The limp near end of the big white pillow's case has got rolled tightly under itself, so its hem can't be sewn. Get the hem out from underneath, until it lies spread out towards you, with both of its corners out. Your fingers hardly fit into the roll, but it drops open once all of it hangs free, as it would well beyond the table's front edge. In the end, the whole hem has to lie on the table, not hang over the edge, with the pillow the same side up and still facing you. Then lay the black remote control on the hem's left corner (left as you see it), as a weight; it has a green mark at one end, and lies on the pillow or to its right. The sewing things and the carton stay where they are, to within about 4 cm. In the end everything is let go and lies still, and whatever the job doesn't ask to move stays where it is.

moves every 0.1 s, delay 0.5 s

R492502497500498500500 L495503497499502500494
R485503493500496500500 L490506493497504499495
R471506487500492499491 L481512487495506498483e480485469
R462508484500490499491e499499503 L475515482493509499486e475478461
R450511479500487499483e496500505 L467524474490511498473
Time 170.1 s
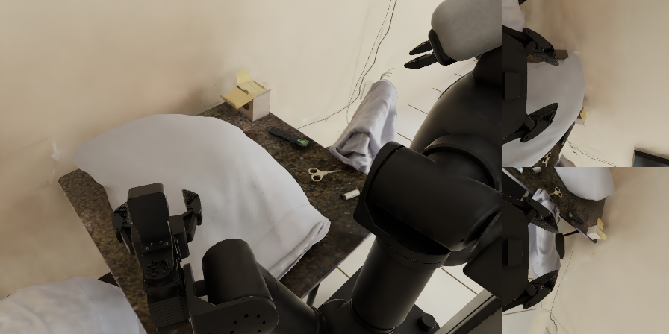C545 R623628499428559537547501588092e683639421 L456624356471526592596502529092e541653299

R446512476500486499487 L463526473490512497479
R441512473500485499483 L465528477489512497469
R441512473500485499488 L469527481489513498478e463457472
R441512473500484499484 L476529486489513499476e467456475
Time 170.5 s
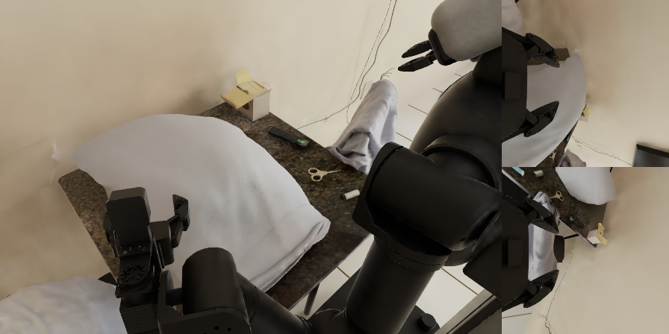C545 R615630496426559532540501592089e681639422 L451627353479530593598503521082e535649293

R441513474500484499488 L480536486486512499485
R442513474500485499483 L488538494486512500483
R442513474500485499488 L492536499487512502489
R442513474500485499483 L496537502487512502485e478473502
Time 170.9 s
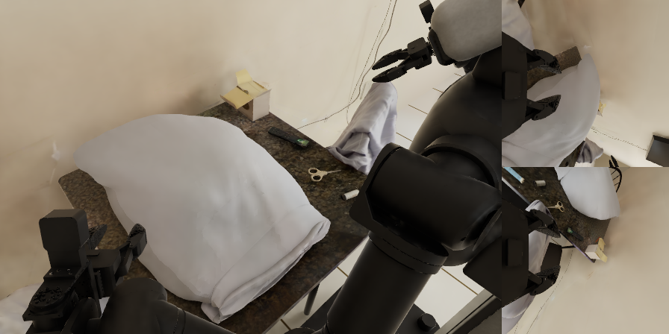C545 R594635487422560517522501597071e676640425 L438637344496543590600503503051e521636282

R443513474500485499488 L497537504487512502490e479473504
R446516473500485499483 L498540501485512503487
R449518473500485498488 L499539503486512503491
R454523473500486497485 L499532504488510502491
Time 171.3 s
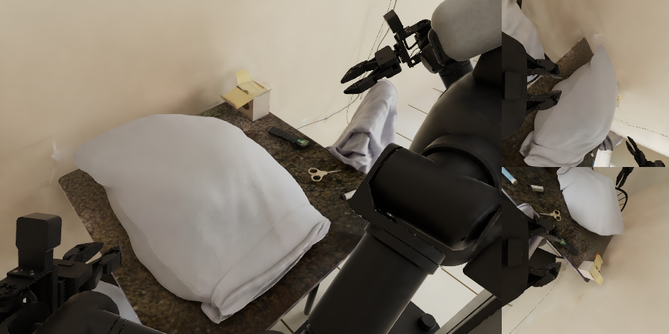C545 R570640476421561501501500600053e666641431 L431650340511559580599503484028e508622278

R458525474501486497490 L498526505491508501495
R463531472501486497486 L499518504494506501493e489493516
R466534472501487497490 L500512504496504501500e492493509
R469537472501487496487 L499506498497502501500
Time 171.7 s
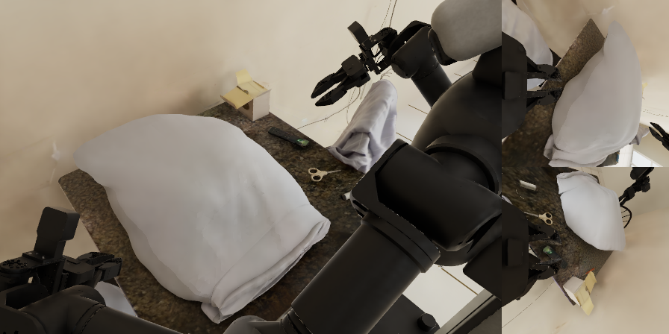C545 R548646466424563484480500598035e654640436 L430665341521573565594503466013e500614282

R471537473501487496491 L499502500
R475533477501489496493
R479528480501491497500
R485519486501494498494
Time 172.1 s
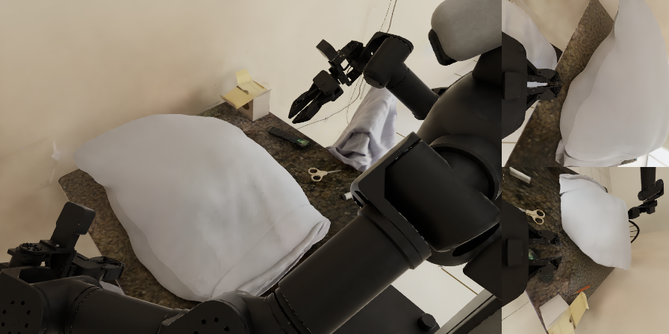C545 R531657455431566471460499592019e643640438 L429675343526581553590501456000e496613289

R490514491501496498500 Le498493497
R495506496 Le498493497
R498502499 L500501496
hold
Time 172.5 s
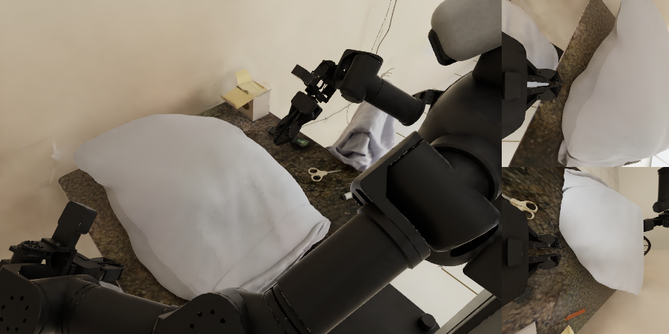C545 R520671445440569460445500584006e634639437 L429676343526582552589500455000e495612290

hold
hold
hold
hold
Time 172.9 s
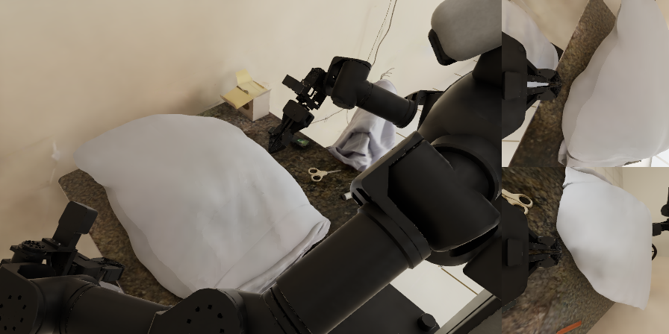C545 R517676441443571458441501581000e630639437 L429676342526582551589500455000e494610290

hold
hold
R497500496 L504501503
R495501493 L507501506
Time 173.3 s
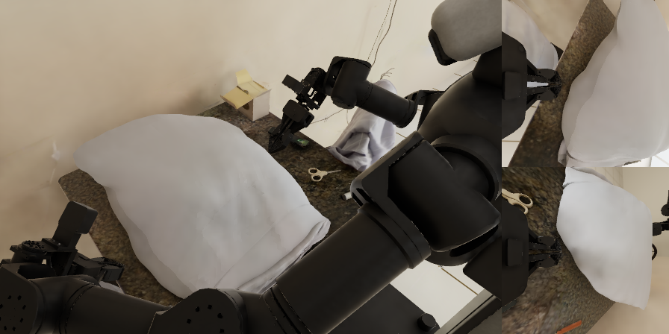C545 R517676441443571458441500581000e630639437 L429676343526582552589500455000e494610289

R491502487 L514501511
R488502484 L518501516
R484502478 L525503520
R482503475e489499497 L528503523
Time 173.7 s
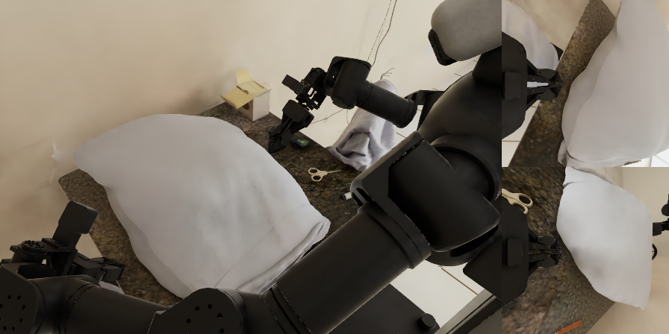C545 R517676441443571458441500581000e630639436 L429676343526582552589500455000e495610289

R483503475e490497499 L527503520
R487503478 L525503518
R491502482 L518502513
R494501485 L514501510
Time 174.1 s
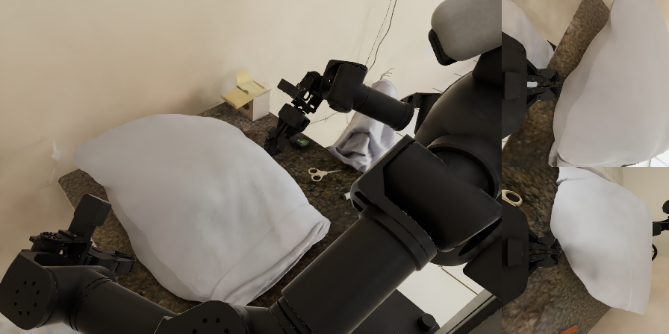C545 R512677436443571459441500581000e627639435 L435677349525581552590500456000e497610283

R497500489 L509501507
R497499489e500498503 L508500505
R501498485498497501500e504499504 L509499502
R505497483498497501500 L511499499
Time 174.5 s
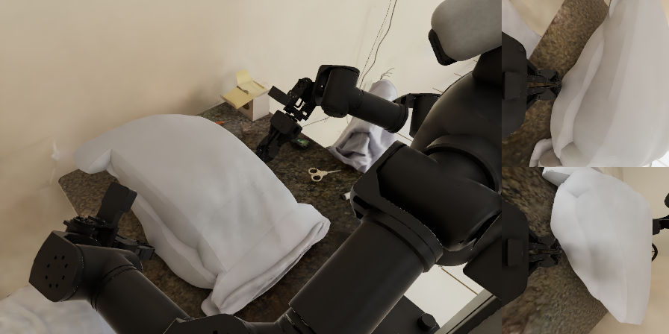C545 R506678429443571460442500581000e623639433 L443678356525582552590501456000e500609278

R511497476498496501500 L516499493
R515498471498495501500 L518498489
R519498465498495502500 L522498484
R523499462497494502500 L523498482
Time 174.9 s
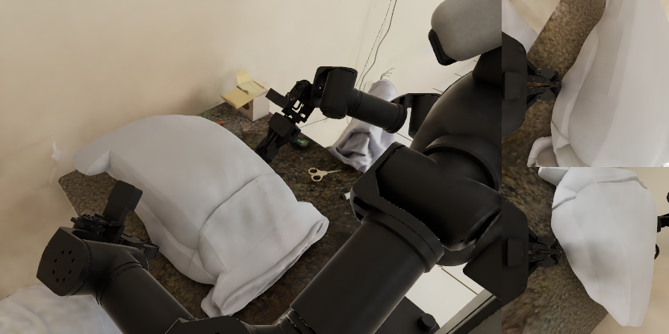C545 R505678429443572460443500582000e622639433 L445678357524582551590501456000e500608277

R524499462497494501500e523507498 L524498481
R525499463498494501500e522505499 L524498481
R524499463498494501500 L523497481
R524499462498494501500 L523497481
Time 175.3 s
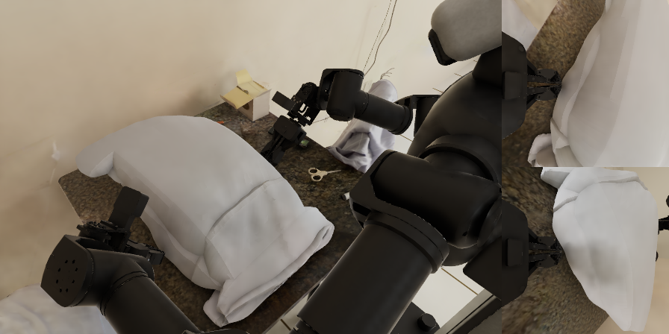C545 R510678423443571458441499580000e627640433 L450678352525582551590500456000e503607272

R525498462498494501500 L523497481
R525498463498494502500 L524497481
R524498464498495502500 L524497481
R525498464497495501500 L523497481
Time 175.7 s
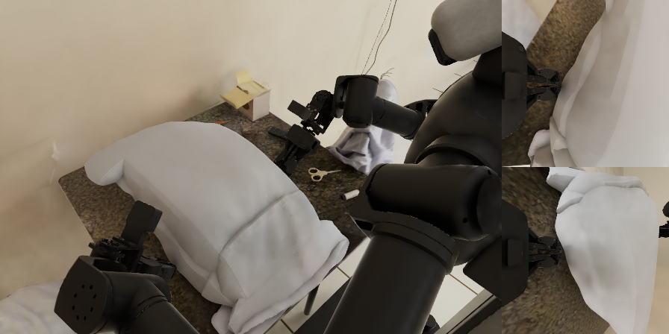C545 R520678412445570455436500577000e636643432 L458679344525582551589500455000e512609264

R525498463497494501500 L523497481
R525497464498494502500 L523497481
R525497463498495502500 L524497481
R524497463498495502500 L525499481
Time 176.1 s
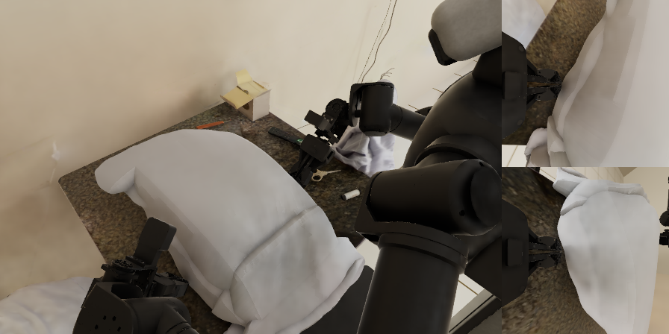C545 R529678401446569451432499573000e644645429 L466679334525582551590500456000e523612257

R525497462497494501500 L525499481e523494489
R525497464498494501500 L524498481e522491489
R521497470498496502500e518502488 L521498482
R518497475498497502500e516502488 L517499484
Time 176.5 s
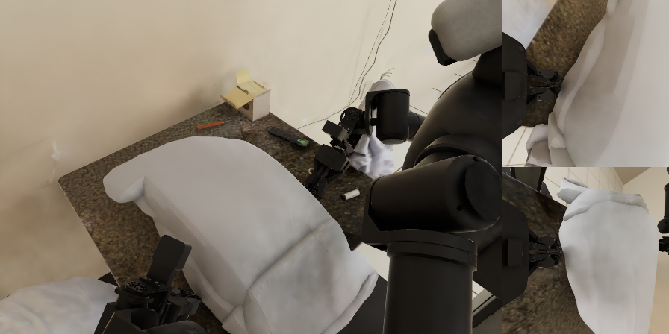C545 R539679390448567447429500570000e653647427 L474678326525582551590501456000e534614253

R514499481498497500500 L513499489
R510499486 L509500493
R506499491 L506500497e501493497
R504500494 L504500499e498493497
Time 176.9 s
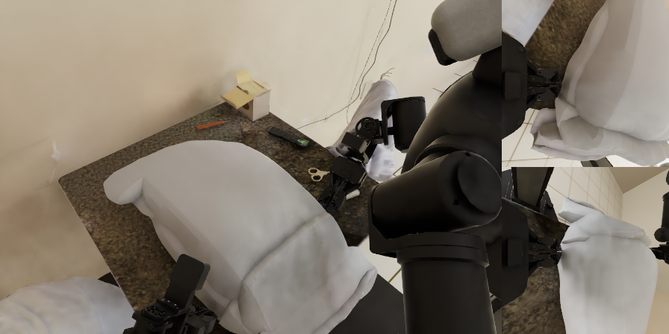C545 R548678378450566443424500565000e660647424 L482678317525582551589501455000e543612249

R502500497 L502500499
R502499497 L502499500
R501499497 L501499501
R501499497
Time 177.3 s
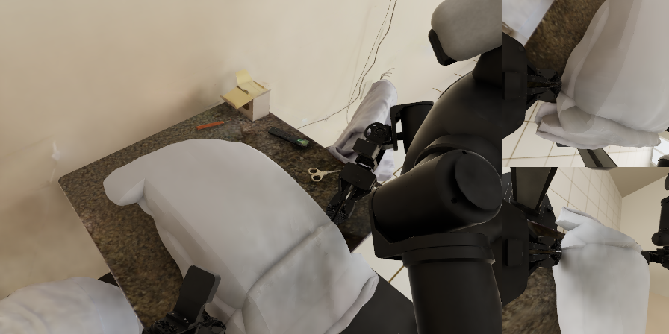C545 R553678372451565441423500563000e664647421 L486678313525582552589501455000e548611247

R501500497
R501499498
R501499498
hold
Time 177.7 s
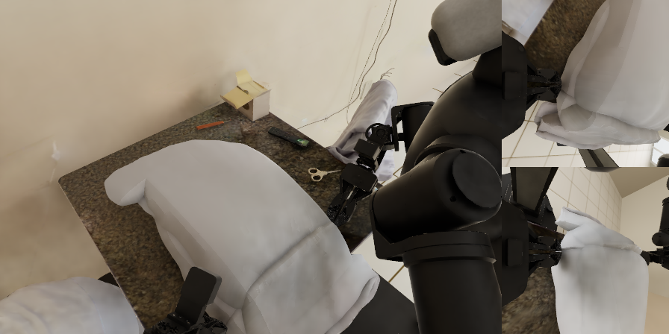C545 R553678372452565441423500563000e665647421 L486678313526582552589500455000e548609247

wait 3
R504500505 L495500497
R508500511 L490500493
R513501524 L477501487
R517502534 L468501482
R512502544502504499500 L460501487e465493507
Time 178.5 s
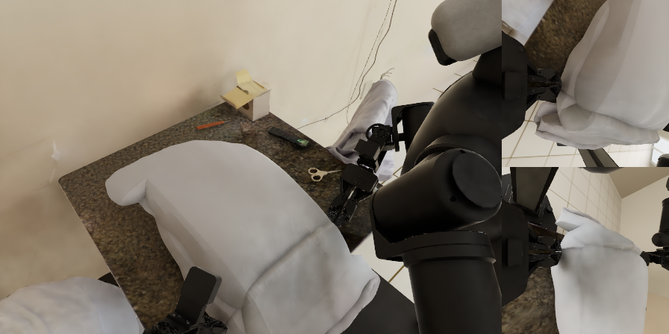C545 R553678371452564441423500563000e665647421 L487678313526582552589500455000e548609247

R506502549502506499500 L456501494e460491510
R490502552503508498500 L457500507
R478503553503510497500 L459500519
R473498545503510499500 L464500522
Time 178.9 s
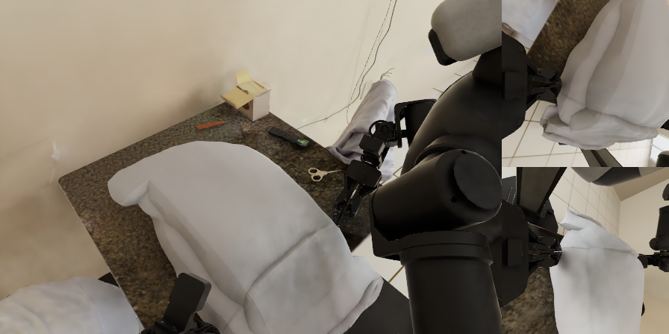C545 R558677375452563439421501562000e670645423 L482678310527581552589500454000e543609248

R477499540503509499500 L469500519
R483499529502506499500 L477500513
R488500523502505499500 L483500509
R494500514502503500500 L490501503
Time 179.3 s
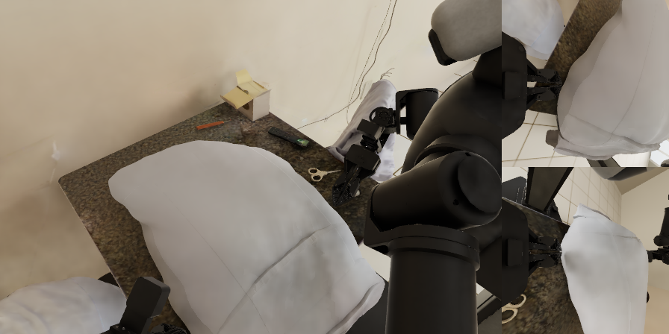C545 R558678392450565444426501568000e674641426 L466678310527581552589500454000e529607252

R497500509 L494501500
R498500507 L496500498
R499500507 L496500499
R499501507 L496500499
